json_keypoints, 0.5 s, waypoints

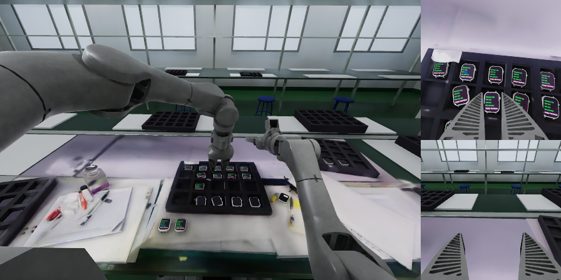R 515 -228 118, 90 -1 -43, 0 -100 1, 119. L 362 -11 42, 26 4 -97, 9 -100 -2, 34. Base. Camera -240 24 553, 86 0 -51, 0 -100 1
{"right": {"points": [407.2, -227.1, 169.8, 515.5, -158.3, 117.4, 515.3, -297.5, 118.8]}, "left": {"points": [331.5, -15.9, 157.5, 364.9, -38.1, 41.2, 359.8, 15.9, 42.1]}, "base": [0.0, 0.0, 0.000]}

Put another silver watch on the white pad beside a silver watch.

{"right": {"points": [407.2, -227.2, 169.5, 515.5, -158.3, 117.0, 515.3, -297.5, 118.4]}, "left": {"points": [331.8, -15.0, 156.0, 365.2, -40.4, 40.1, 361.5, 15.1, 40.3]}, "base": [-1.1, 0.0, -0.001]}
